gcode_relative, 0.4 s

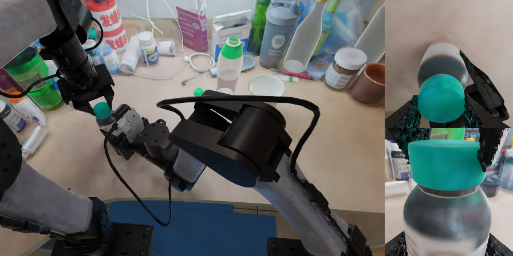R 267 268 69, 47 88 -2, 88 -47 0, 56. L 267 270 142, 0 1 -100, 57 -82 0, 38. Camera -45 7 557, 54 8 -84, 9 -100 -4

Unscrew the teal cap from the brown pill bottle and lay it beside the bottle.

T1 G91 G1 X-0.3 Y0.2 Z0.1 A0.0 B0.0 C0.0 S14.9
T2 G91 G1 X-0.2 Y0.4 Z3.2 A-0.6 B-0.1 C47.3 S0.0
